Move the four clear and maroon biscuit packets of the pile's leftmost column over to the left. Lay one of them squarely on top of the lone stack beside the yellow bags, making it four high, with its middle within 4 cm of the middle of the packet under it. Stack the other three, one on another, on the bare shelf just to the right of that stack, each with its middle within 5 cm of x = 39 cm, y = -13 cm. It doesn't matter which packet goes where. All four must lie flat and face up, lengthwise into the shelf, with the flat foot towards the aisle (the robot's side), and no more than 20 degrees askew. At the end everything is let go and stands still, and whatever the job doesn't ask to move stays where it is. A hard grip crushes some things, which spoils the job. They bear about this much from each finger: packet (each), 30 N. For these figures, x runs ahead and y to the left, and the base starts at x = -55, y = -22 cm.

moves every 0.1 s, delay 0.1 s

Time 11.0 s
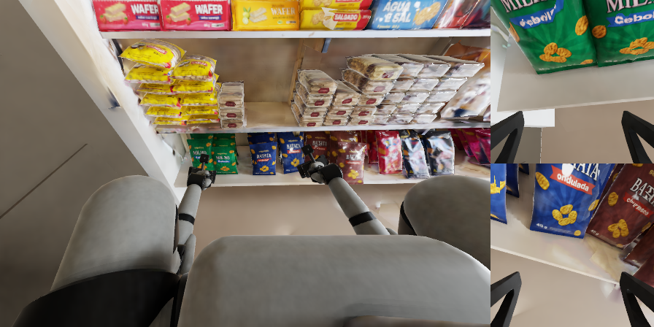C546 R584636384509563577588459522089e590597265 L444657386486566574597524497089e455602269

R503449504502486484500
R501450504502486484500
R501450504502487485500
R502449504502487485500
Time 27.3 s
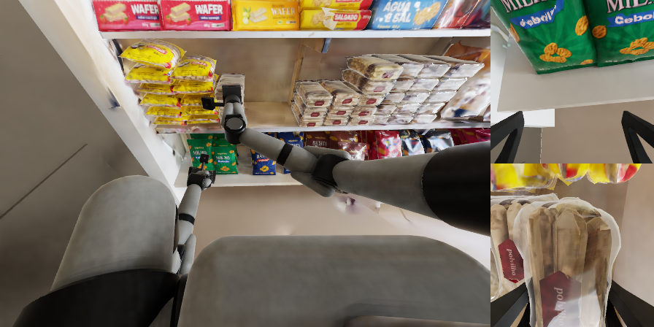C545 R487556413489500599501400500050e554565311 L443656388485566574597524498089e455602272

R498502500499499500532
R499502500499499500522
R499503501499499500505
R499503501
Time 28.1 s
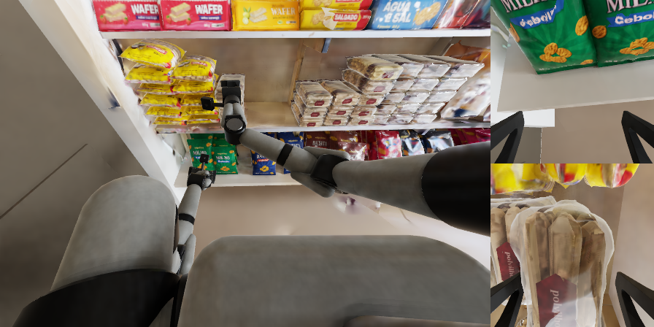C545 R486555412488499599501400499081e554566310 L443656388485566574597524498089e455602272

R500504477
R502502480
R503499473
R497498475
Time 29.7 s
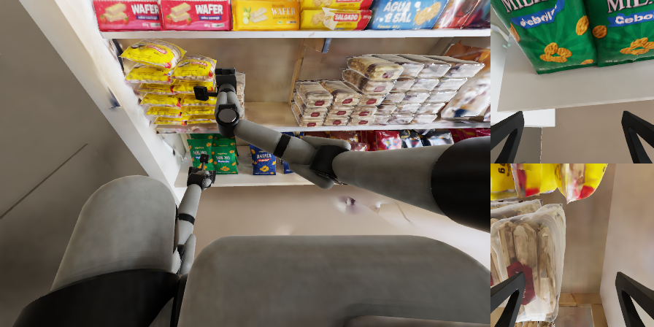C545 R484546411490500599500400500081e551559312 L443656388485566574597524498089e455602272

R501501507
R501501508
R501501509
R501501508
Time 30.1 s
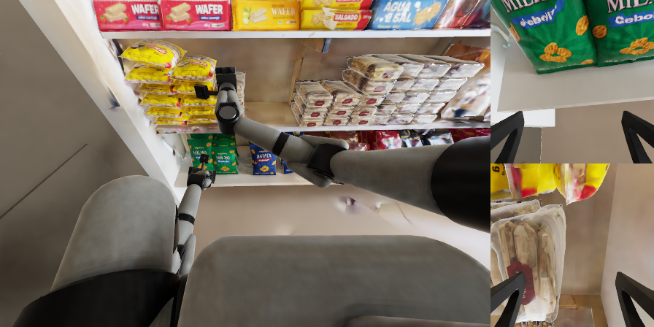C545 R483546414490500599500400500081e550559313 L443656388485566574597524498089e455602272

R501501505
R501500502
hold
hold
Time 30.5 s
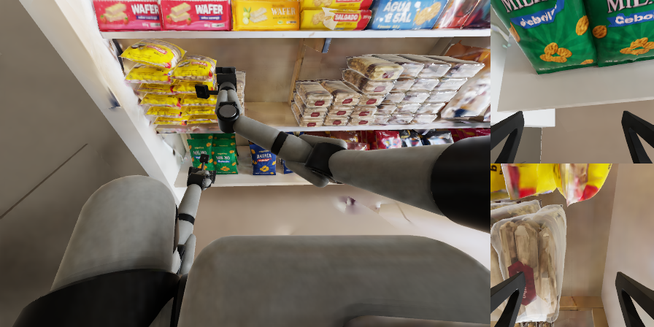C545 R483546415490500599500400500081e549559313 L443656388485566574597524498089e455602272

hold
hold
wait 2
R502497487500500500509
R504495473500500500509
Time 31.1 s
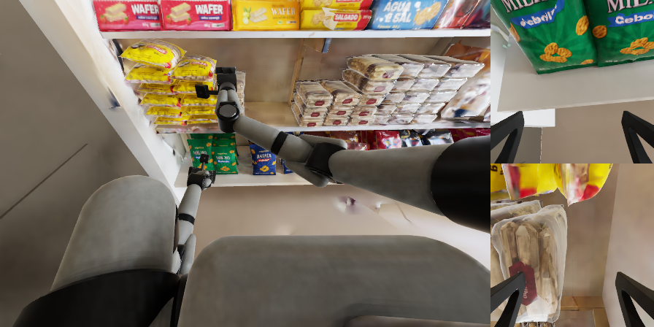C545 R484546415490500599501400500083e550559313 L443656388485566574597524498089e455602272

R516500474496499499505
R531505485493500498500
R540505493492502498500
R538508497492501498500
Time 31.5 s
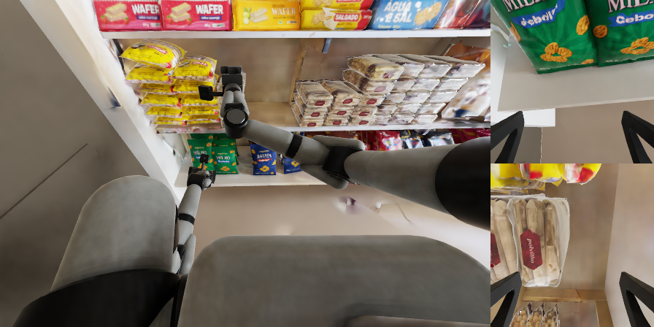C545 R491546407489505599501400506089e561559312 L443656388485566574597524498089e455602272

R535509499492500498500
R536508502493500498500
R539507504494500498500
R538506503493499499500
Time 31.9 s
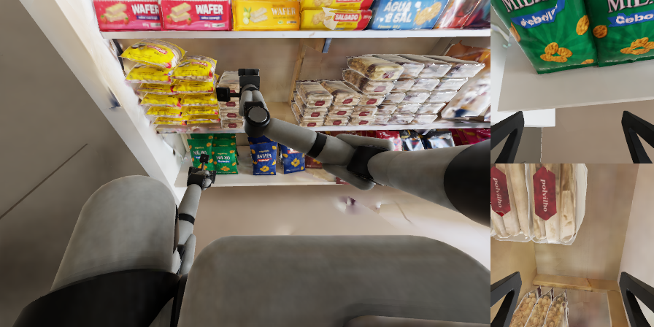C545 R504549407489515598499401515089e574558310 L443656388485566574597524498089e455602272

R537508502493500499500
R537511502492500498500
R536514502491499498500
R537511502492500499500
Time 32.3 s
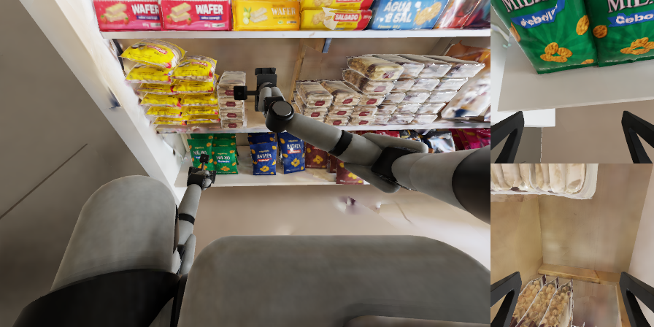C545 R518551408489523597498403523089e585556306 L443656388485566574597524498089e455602272

R538510501493500499500
R536512500492499499500
R537511501492500498500
R537512501492500498500
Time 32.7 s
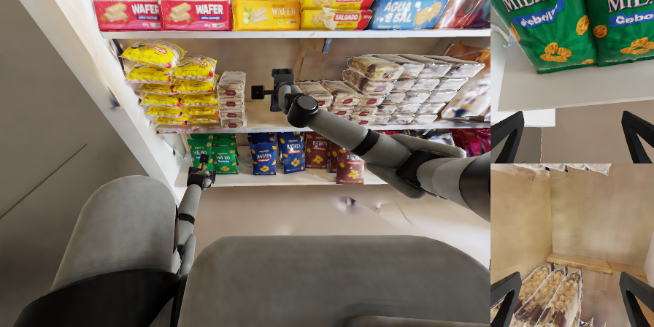C545 R533554410488531594497405531089e595555302 L443656388485566574597524498089e455602272

R536511501492500499500
R536511501492500499500
R535511500492500499500
R536512500492499498500
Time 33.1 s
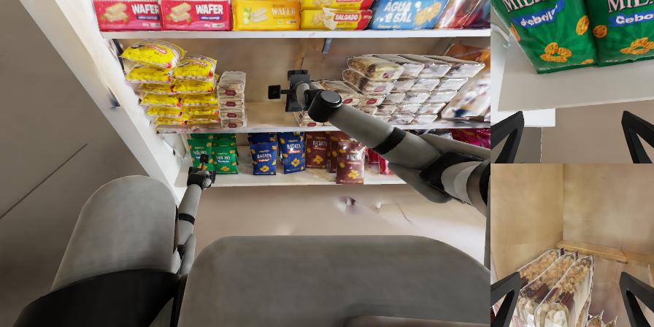C545 R547557411489540591496408540089e602552297 L443656388485566574597524498089e455602272

R536511500492499498500
R537512501492500498500
R539513501492501499500
R537512501492500499500
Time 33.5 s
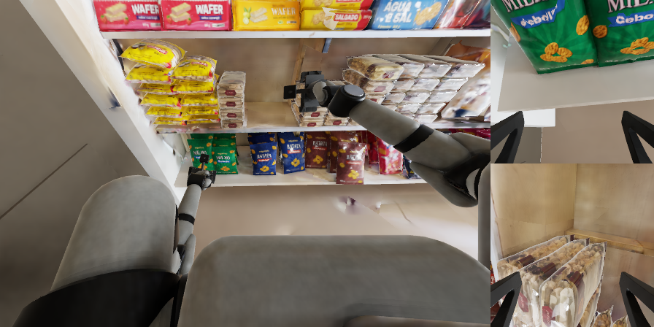C545 R559559412488547588494412546089e607550293 L443656388485566574597524498089e455602272

R538512501492500498500
R538512501492500498500
R537512500492500499500
R530511511493500499500
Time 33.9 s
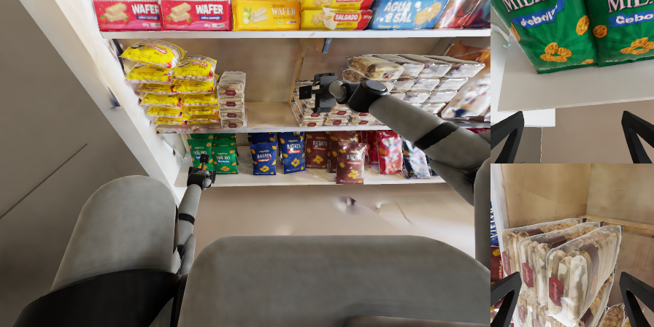C545 R575562413488555583493417555089e611547290 L443656388485566574597524498089e455602272

R522511520495500499500
R514509523496500499500
R507499519
R504494513
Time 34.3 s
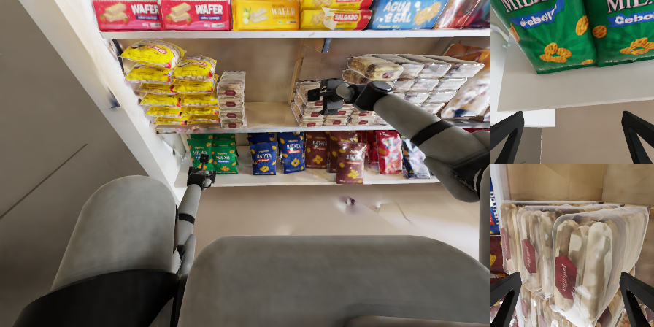C545 R585569420489561578493421561089e608547293 L443656388485566574597524498089e455602272

R502502505
R499509501
R498511500
R500511500
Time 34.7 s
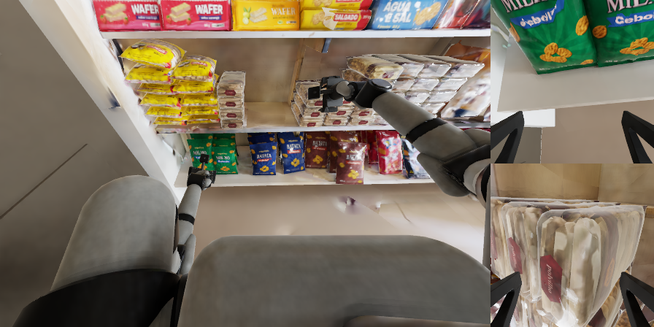C545 R586568423489561579493420560089e606548295 L443656388485566574597524498089e455602272

R501512500
R500512500
R499511499
R498511499
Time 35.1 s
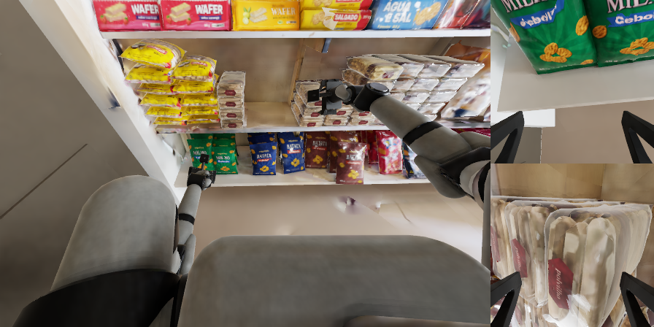C545 R586571423489560579494420560089e606549295 L443656388485566574597524498089e455602272

R498508499
R498508499
R499507499
R499508498
R499508498
R499507498
R499507498
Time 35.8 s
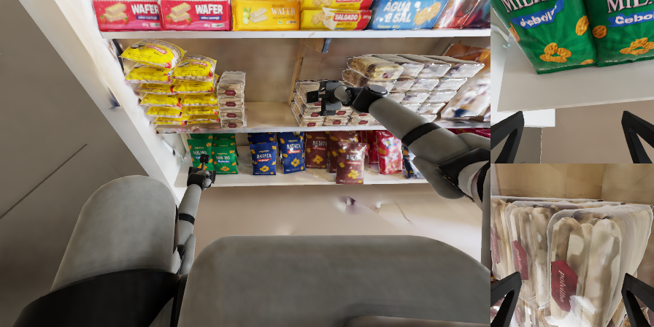C545 R586572423489560580493420559089e606549295 L443656388485566574597524498089e455602272

R499506498
R499506498
R499506498
R499505497
R499505495
R499506491
R499505489
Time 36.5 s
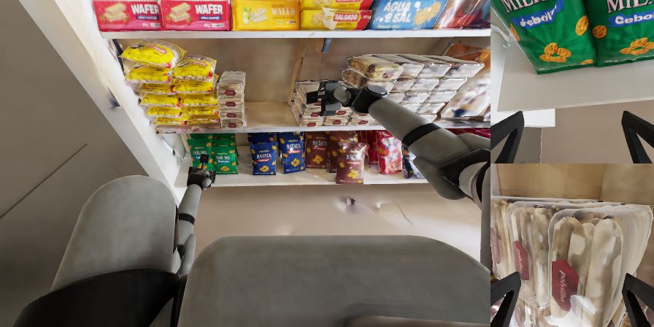C545 R586572422489559580492419559090e606550294 L443656388485566574597524498089e455602272

R500505487
R501505487
R502505487
R502505487
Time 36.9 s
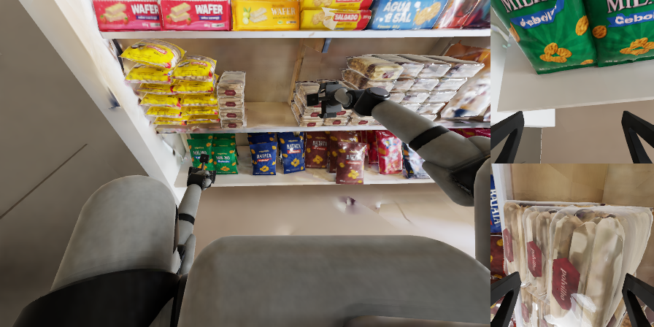C545 R585572418489559580491419558090e609549291 L443656388485566574597524498089e455602272

R503505487
R502504487
R502504486
R502505486
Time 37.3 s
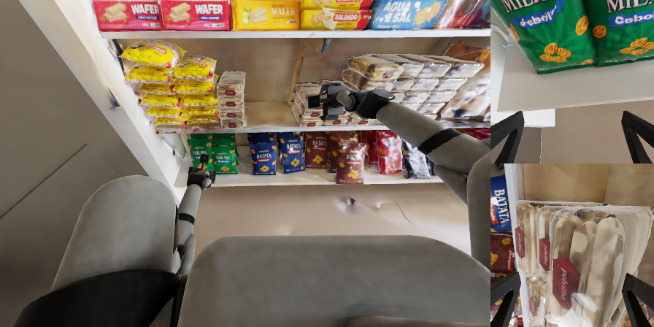C545 R585572414489559580491419559090e612548288 L443656388485566574597524498089e455602272

R502504487
R502504487
R502501493505501502500
R502498499513501503500
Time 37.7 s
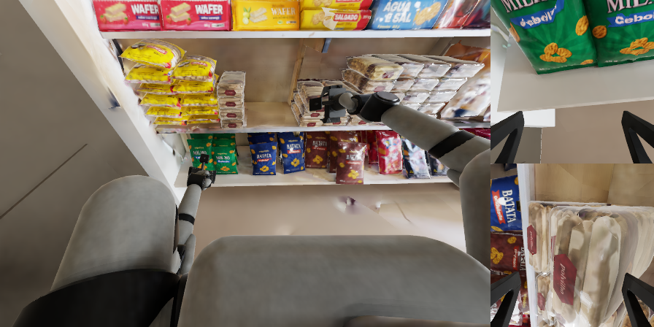C545 R585572410489558580491419558090e615548284 L443656388485566574597524498089e455602272

R502496503517501504495
R503494505518501503495
R503492506519501502500
R501492506519501502500
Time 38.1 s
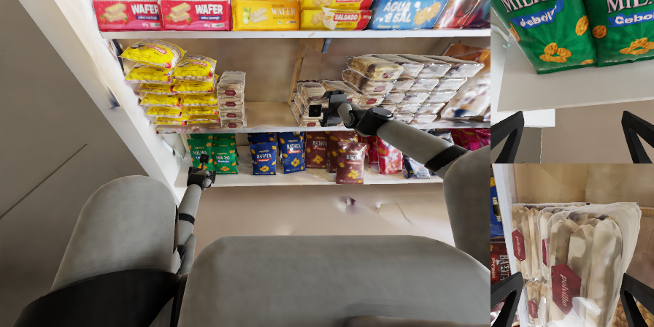C545 R585573410487539591495408539085e615553281 L443656388485566574597524498089e455602272

R500491507518500502495
R501489509517500502495
R501489508513501502490
R501488508513501502490
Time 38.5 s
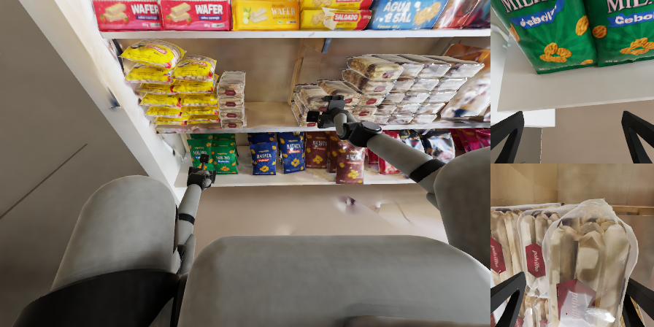C545 R584573413486517597498402517079e613561282 L443656388485566574597524498089e455602272

R502487508515500502490
R503490507513500502500
R503491504507501501500
R503491502503501500500
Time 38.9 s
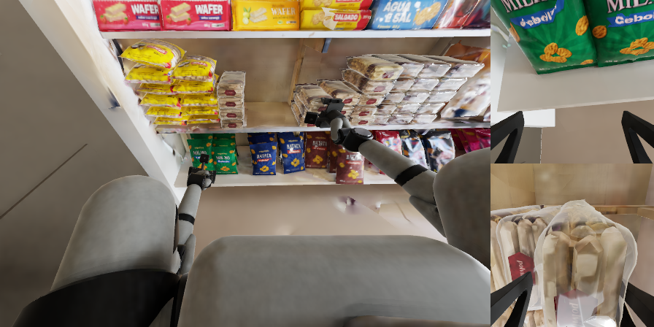C545 R584571415485502599500400502068e610566283 L443656388485566574597524498089e455602272

R504491502
R504491502
R504491502
R504491502
R504492501
R502492501
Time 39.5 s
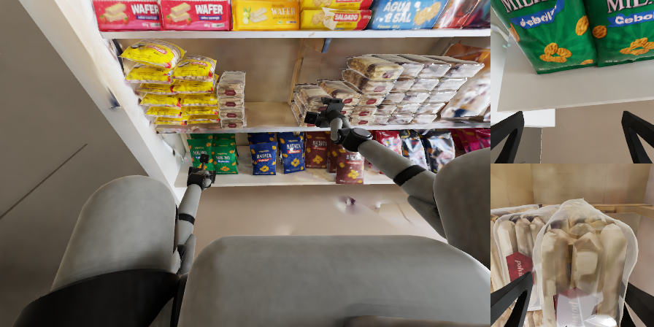C545 R584571415486501599500400501068e609566283 L443656388485566574597524498089e455602272

R500494501
R500495500
R500496500
R500497500
R500498500
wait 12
R499497498500500500495
R499495496500500500495
R500496497500500500490
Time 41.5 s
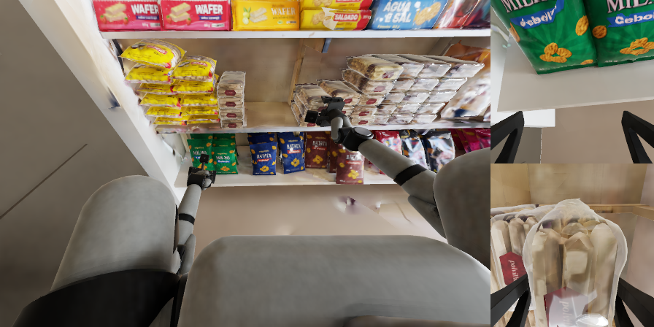C545 R584569415485500599500400500065e610566283 L443656388485566574597524498089e455602272

R503501499499501500490
R502503500499501501490
R502502500499500501490
R501501500499500500490
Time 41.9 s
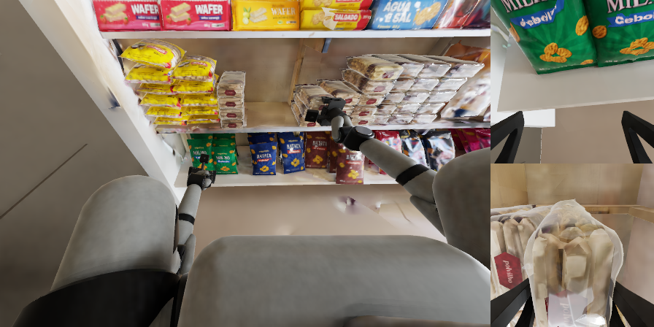C545 R584568414486499599500400499052e610566283 L443656388485566574597524498089e455602272

R502501500499500500490
R501494500499500500490e500502499
R499486500499500500495e501500499
R485480501500500500495
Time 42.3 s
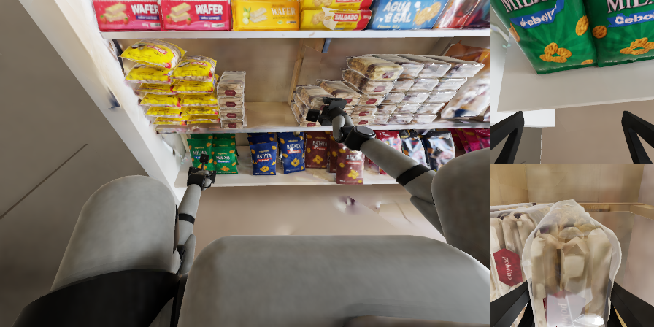C545 R585568414486500599500400500050e610566283 L443656388485566574597524498089e455602272

R472476502501499500495
R463480503501499499505
R458486504
R469492503
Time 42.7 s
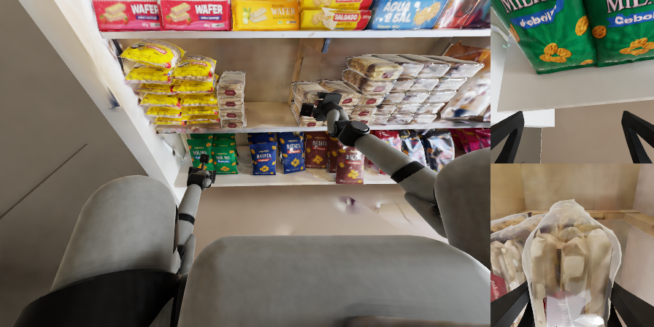C545 R576563415487501599500400502050e608567285 L443656388485566574597524498089e455602272

R470493503
R466490503
R469489503
R469494502
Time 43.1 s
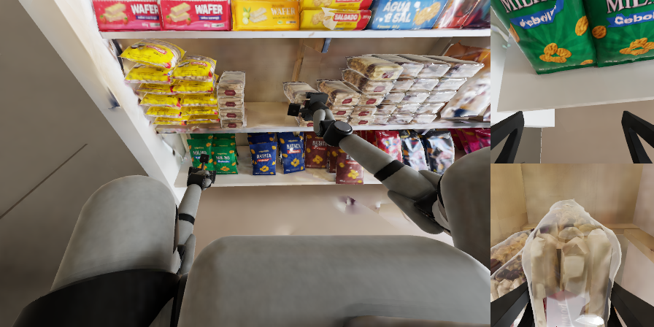C545 R564564416487502599501400502050e604569288 L443656388485566574597524498089e455602272

R471499503
R467506504502500500500
R464514503
R471512503
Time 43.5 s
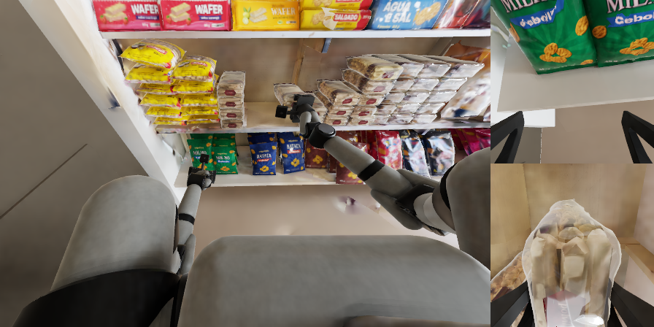C545 R553567417487502599501400502050e598572292 L443656388485566574597524498089e455602272

R473510502
R472511502
R472511502
R469514502502500499500
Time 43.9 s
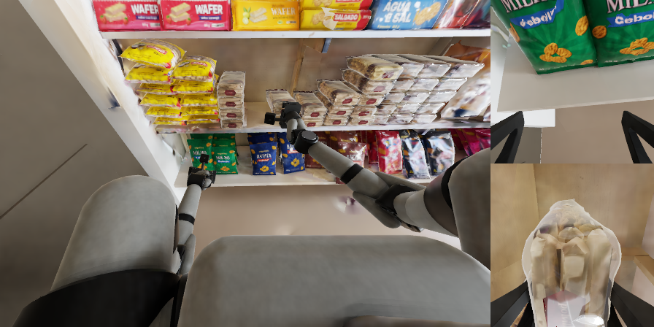C545 R543575418487502599501400502050e590576295 L443656388485566574597524498089e455602272

R470514502
R472511501
R469512501
R471511502
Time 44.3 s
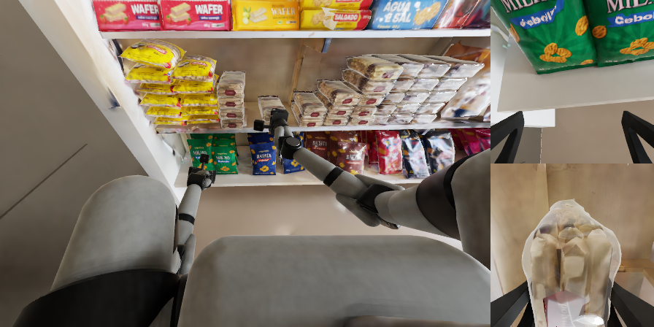C545 R533583419488502599500400502050e582579298 L443656388485566574597524498089e455602272

R472511501
R480504499
R485503499
R488504500
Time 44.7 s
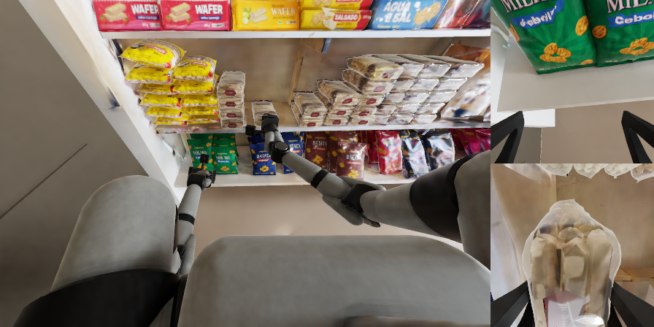C545 R525589419487502599500400502050e575581299 L443656388485566574597524498089e455602272

R488506501
R488503500
R490499500
R490497500e491505498
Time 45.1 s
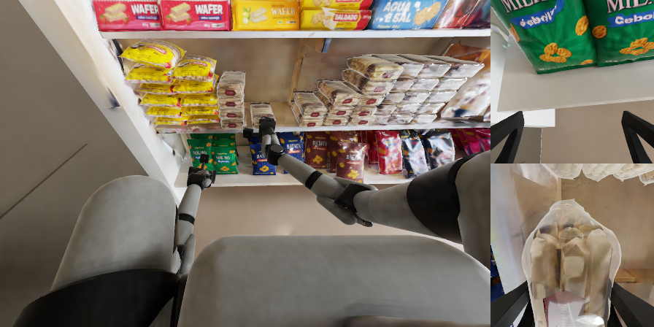C545 R523593419489503599500400503050e571582300 L443656388485566574597524498089e455602272

R489494500e490505498
R487495500
R487498500
R489497500
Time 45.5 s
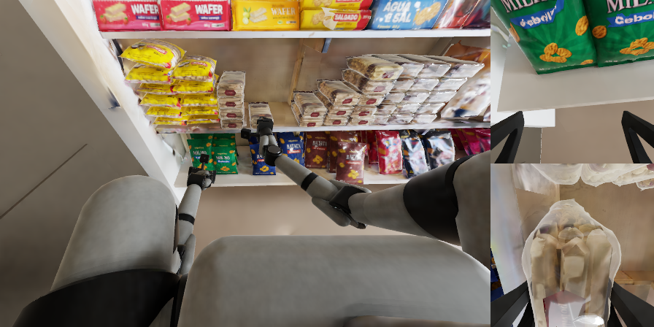C545 R521593419488501599500400501050e568583299 L443656388485566574597524498089e455602272

R491496500
R494495500
R495495500
R495495500
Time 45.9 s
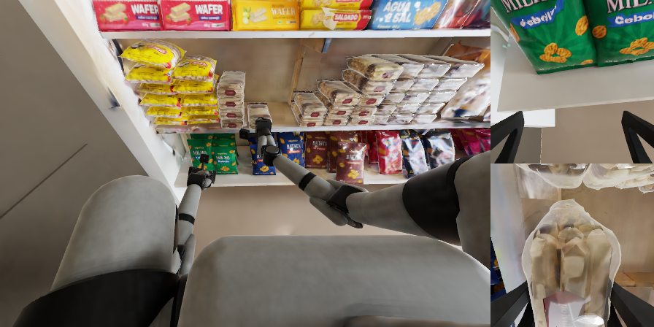C545 R519594420488501599501400502050e567583300 L443656388485566574597524498089e455602272

R495495500
R495494499
R496495500
R498495500
R498496500
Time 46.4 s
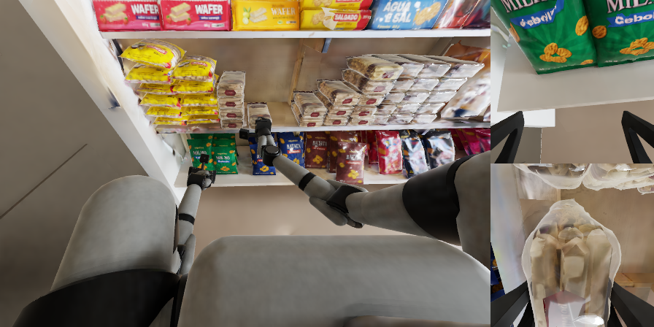C545 R519594420488501599500400501050e567583300 L443656388485566574597524498089e455602272

R499496500
R499497500
R499498500
hold
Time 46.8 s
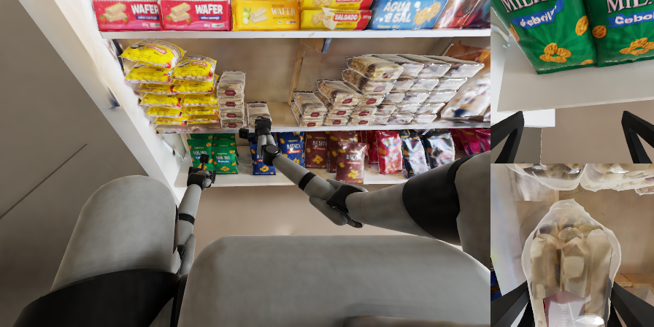C545 R519593420488500599500400500050e567583300 L443656388485566574597524498089e455602272

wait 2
R497506501
R494513501
R495512501
R499509500
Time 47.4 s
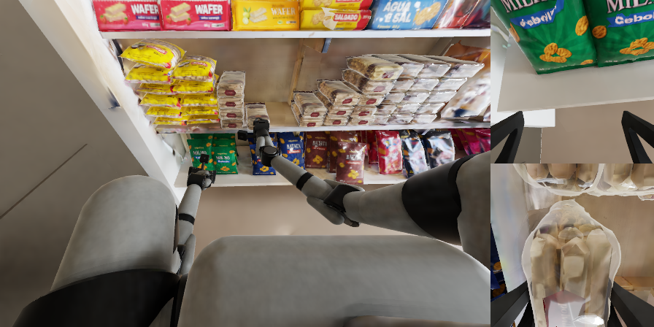C545 R516595420487500599499400500050e565583300 L443656388485566574597524498089e455602272

R503507500499501501532
R505506500499501501532e497505496
R505505500499501501522e497505496
R503508498498501501505
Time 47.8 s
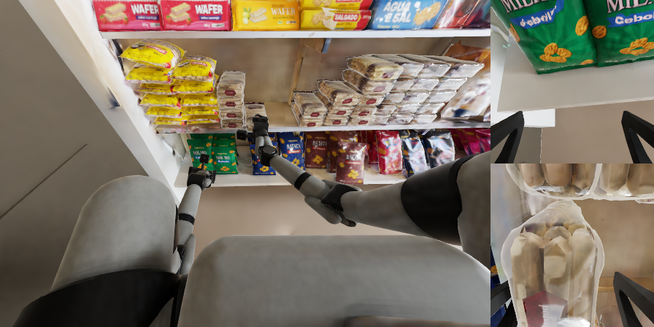C545 R516594420487498599499400498079e563583300 L443656388485566574597524498089e455602272

R502511498497501501500
R502509499
R502507499
R502506484
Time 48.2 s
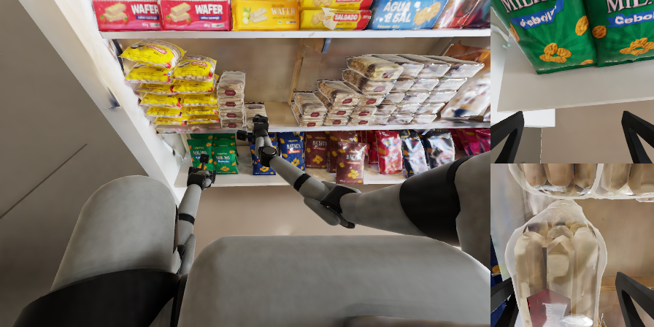C545 R516595420487499599500400499081e564585299 L443656388485566574597524498089e455602272

R503504470
R502504475
R506506476
R506500470
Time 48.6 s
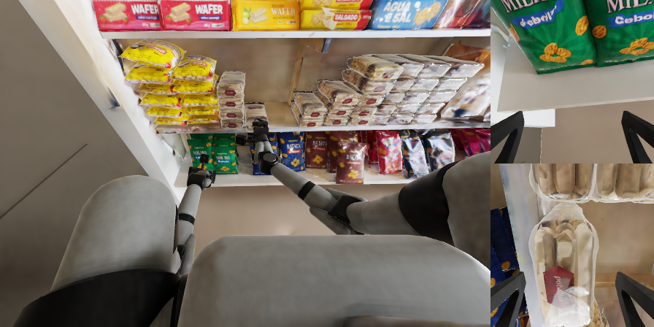C545 R516596412487500599501400500081e569588294 L443656388485566574597524498089e455602272

R501498474
R501488490
R502472500500502499500
R500468511
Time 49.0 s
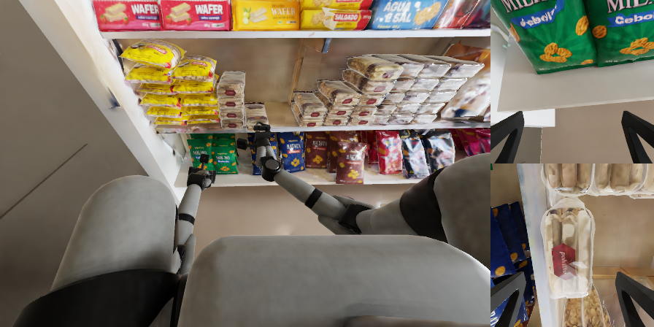C545 R517595404488502599501400502081e573590291 L443656388485566574597524498089e455602272

R497475522
R500491528
R501496527
R498496517
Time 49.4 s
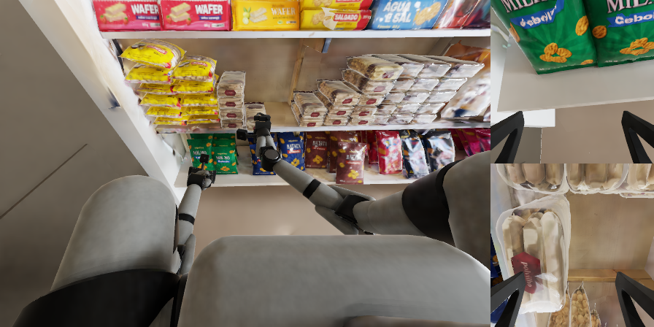C545 R517588412489501599500400501081e571586295 L443656388485566574597524498089e455602272

R497493514
R498494514
R501493515
R500494511
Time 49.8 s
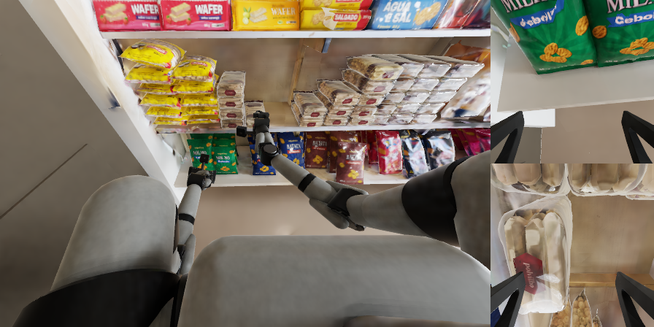C545 R516589418488502599500400502081e567584299 L443656388485566574597524498089e455602272

R499494509
R499494508
R500494509
R501494509
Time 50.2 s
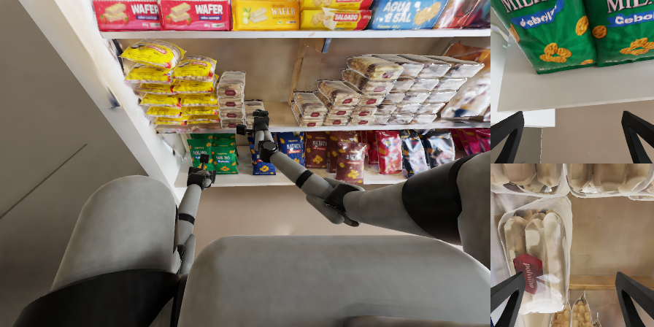C545 R516589421488502599500400502081e565583301 L443656388485566574597524498089e455602272

R501494508
R500494505
R500494502
R500495501
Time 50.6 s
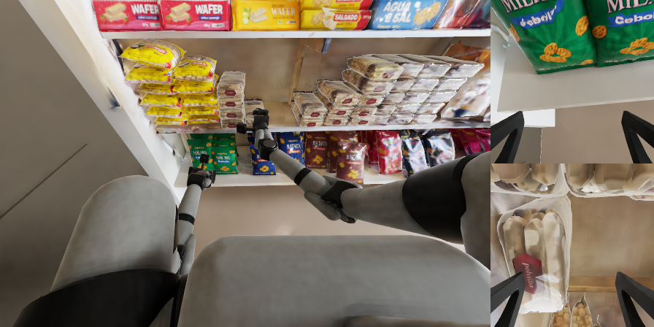C545 R516589423488502599500400502081e563582302 L443656388485566574597524498089e455602272

R500495501
R500494501
R500495501
R500495501
R501496501
